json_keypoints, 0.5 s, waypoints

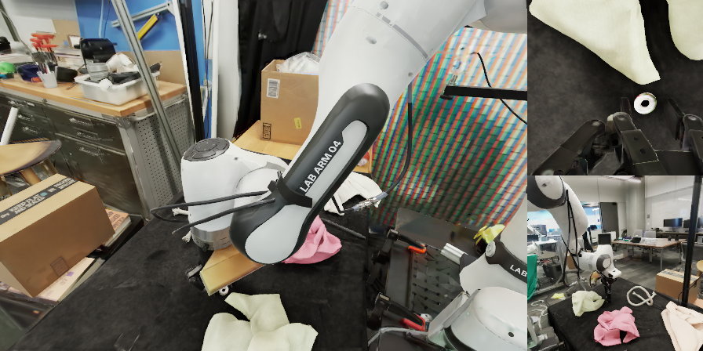R 522 297 15, 0 0 -100, 42 91 0, 32. Camera 292 545 540, 40 -72 -56, -86 -51 4
{"arm": {"points": [521.7, 297.5, 135.4, 510.5, 273.2, 15.5, 532.6, 320.7, 15.3]}}

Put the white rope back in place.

{"arm": {"points": [519.4, 297.2, 136.5, 507.0, 270.5, 16.6, 531.4, 323.0, 16.4]}}
